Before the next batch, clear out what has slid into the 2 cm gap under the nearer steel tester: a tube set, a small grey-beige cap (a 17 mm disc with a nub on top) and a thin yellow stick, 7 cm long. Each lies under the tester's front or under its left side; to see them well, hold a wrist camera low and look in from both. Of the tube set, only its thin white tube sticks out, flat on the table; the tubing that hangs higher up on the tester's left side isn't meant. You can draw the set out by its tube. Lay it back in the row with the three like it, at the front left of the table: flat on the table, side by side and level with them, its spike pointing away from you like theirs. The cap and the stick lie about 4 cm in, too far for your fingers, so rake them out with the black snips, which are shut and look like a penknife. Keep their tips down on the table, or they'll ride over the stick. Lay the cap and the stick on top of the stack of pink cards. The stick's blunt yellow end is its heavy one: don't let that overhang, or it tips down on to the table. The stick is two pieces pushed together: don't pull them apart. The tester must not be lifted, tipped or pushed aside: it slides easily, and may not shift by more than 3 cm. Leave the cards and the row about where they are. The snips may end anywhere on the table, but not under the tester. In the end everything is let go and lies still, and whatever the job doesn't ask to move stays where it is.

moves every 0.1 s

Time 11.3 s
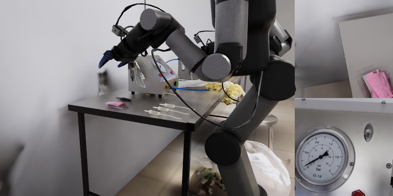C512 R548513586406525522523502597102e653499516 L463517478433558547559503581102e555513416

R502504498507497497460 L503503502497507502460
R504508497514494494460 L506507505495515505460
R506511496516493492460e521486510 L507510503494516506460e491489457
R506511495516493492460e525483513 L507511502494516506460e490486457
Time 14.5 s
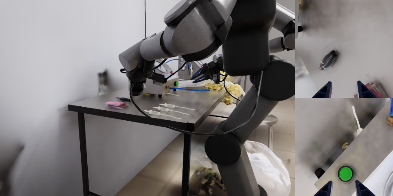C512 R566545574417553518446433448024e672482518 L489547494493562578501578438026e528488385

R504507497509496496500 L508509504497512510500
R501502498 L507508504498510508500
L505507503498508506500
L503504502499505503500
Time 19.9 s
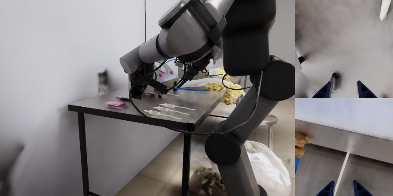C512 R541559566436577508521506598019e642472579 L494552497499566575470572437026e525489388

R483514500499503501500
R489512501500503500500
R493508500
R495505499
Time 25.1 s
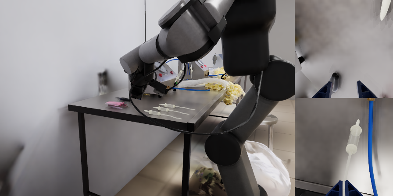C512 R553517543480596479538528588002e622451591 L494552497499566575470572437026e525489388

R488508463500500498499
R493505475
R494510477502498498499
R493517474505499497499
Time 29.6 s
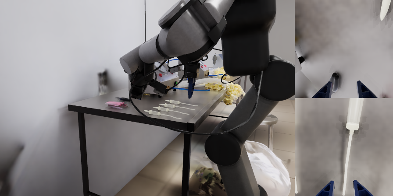C512 R552554506492600497535505593020e576475569 L494552497499566575470572437026e525489388

R496495523497500509500
R498495521496499510500
R492492527495498516500
R500496522498500509500
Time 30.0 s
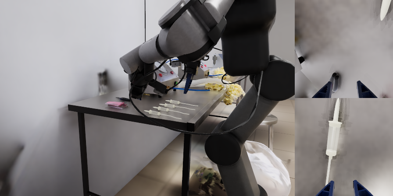C512 R548552515475596492532516593020e590470581 L494552497499566575470572437026e525489388

R500496521497500509500
R494492527496499515500
R499492538498500517500
R501492535498499517500
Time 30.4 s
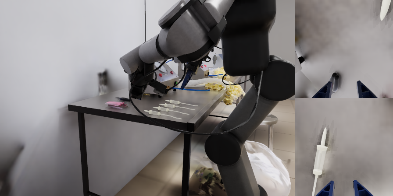C512 R545548527452587486525528593020e610461589 L494552497499566575470572437026e525489388

R505497522499500508500
R507497523501499508500
R502491528502497514500
R507497526502500509500
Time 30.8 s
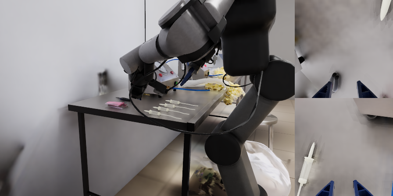C512 R546545538439578486518530594020e626453590 L494552497499566575470572437026e525489388

R510498526505499507500
R510494530507497509500
R513496531507498507500
R515497531509498505500
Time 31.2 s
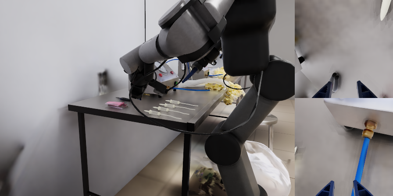C512 R550543549430571491510523597020e635446589 L494552497499566575470572437026e525489388

R515497533510497505500
R516498533510496504500
R516499534511496502500
R515498532511497502500
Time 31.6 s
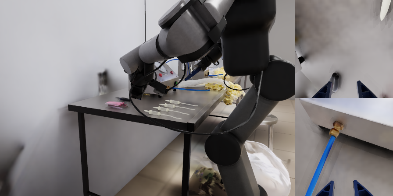C512 R555542560427568496504510599020e640439588 L494552497499566575470572437026e525489388

R512498527509497502500
R510499522507498501500
R505499514504499500500
R503488515
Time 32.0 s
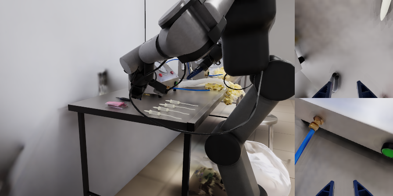C512 R559540569426567500501501600020e642434587 L494552497499566575470572437026e525489388

R502477521
R501484516
R500495506
R499499500
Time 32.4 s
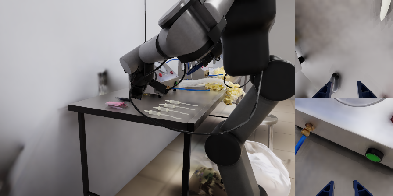C512 R560536574426567500501500600020e641427586 L494552497499566575470572437026e525489388

hold
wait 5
L501498503501500499500e500501501
L502494510505498497500e500503502
L503487519509494494500e502505504
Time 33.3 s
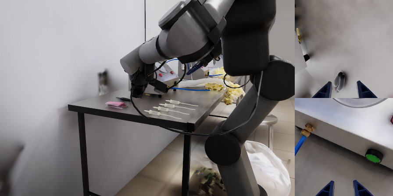C512 R560535574426567500501500600020e641427586 L494550500499562579474576440026e525489389

L504482527513491490500e503508506
L505475534517489487500e504510509
L501472535519486484500e505512511
L497468536521484481500e506513512
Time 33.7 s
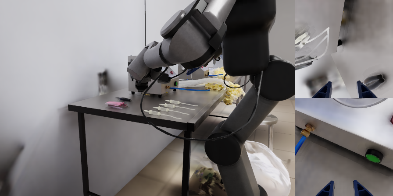C512 R560535574426567500501500600020e641427586 L495538514493540592501592460026e527494392

L492467533522482478500e507514514
L486468529522480475500e508515515
L480473523521478473500e509515516
L477480517520476472500e509515517
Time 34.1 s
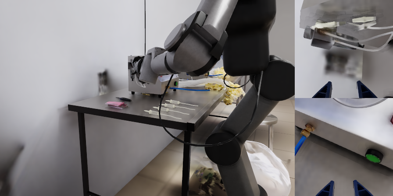C512 R560535574426567500501500600020e641427586 L489526524477517596538592493026e530499398

L476490510519475470500e510514518
L477502505517476469500e512515519
L478513500515476468500e512514520
L483524496512476468500e512512519
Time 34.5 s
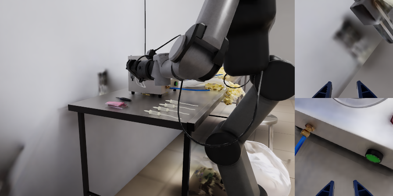C512 R560535574426567500501500600020e641427586 L478525527448510585569563535026e534505406

L491532494509478469500e511511519
L499538493507480470500e511509518
L506540492504481472500e510508517
L513540493502483474500e509507516
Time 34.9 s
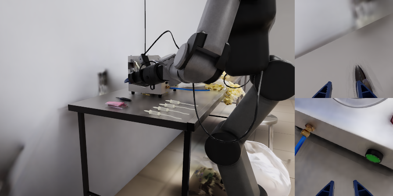C512 R560535574426567500501500600020e641427586 L476540523432529567573525564026e539509413

L517537494501486477500e509506515
L518533494500488481500e508505512
L517528495500491484500e506503510
L515521496499494488500e504502507
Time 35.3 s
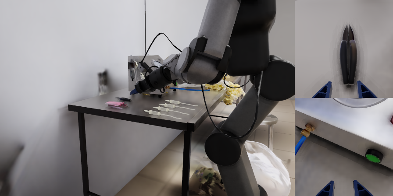C512 R560535574426567500501500600020e641427586 L484555520433550554564502577026e542511419

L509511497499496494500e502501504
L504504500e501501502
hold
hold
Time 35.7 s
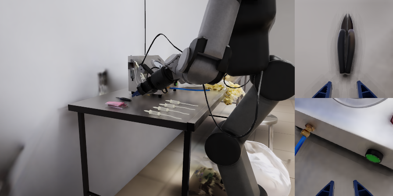C512 R560535574426567500501500600020e641427586 L485557520433553552562500579026e543511420

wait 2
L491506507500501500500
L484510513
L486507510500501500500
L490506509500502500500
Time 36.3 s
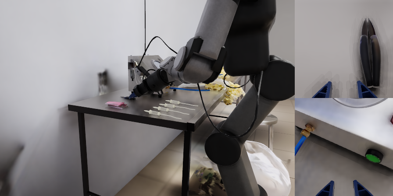C512 R560535574426567500501500600020e641427586 L481559524434553553563500578026e540510423

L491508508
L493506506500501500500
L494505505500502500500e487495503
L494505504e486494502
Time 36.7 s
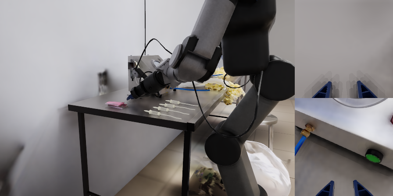C512 R560535574426567500501500600020e641427586 L478562527436553555565500576026e536509426

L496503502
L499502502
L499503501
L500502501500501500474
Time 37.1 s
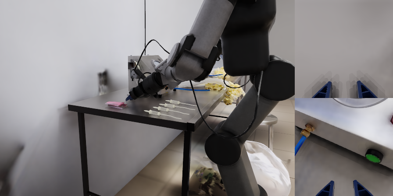C512 R560535574426567500501500600020e641427586 L477563527436553555565500576019e535508427

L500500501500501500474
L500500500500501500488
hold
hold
